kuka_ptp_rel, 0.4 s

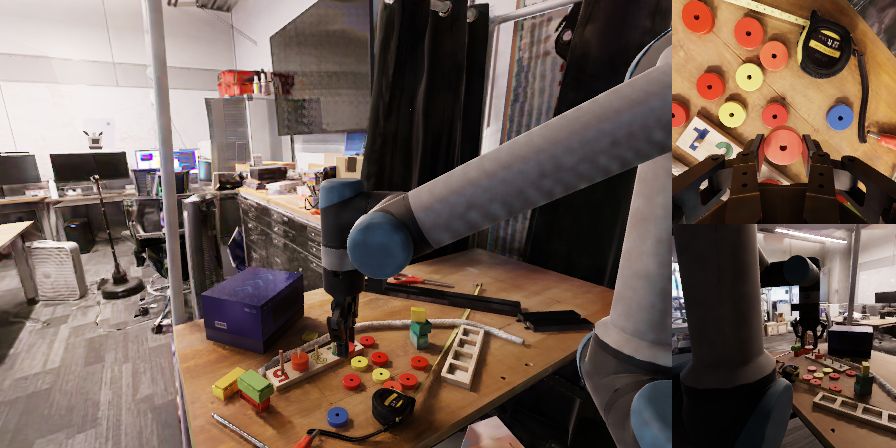R joints -332 -90 -119 -61 90 178, 451 86 102, -1 0 -100, -50 87 0, 33. Camera 48 473 471, 71 -66 -24, -68 -73 -3

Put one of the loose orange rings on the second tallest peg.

PTP_REL {A1 -1.27, A2 -9.24, A3 10.17, A4 -0.73, A5 0.07, A6 -30.78}
GRIP(0.0)
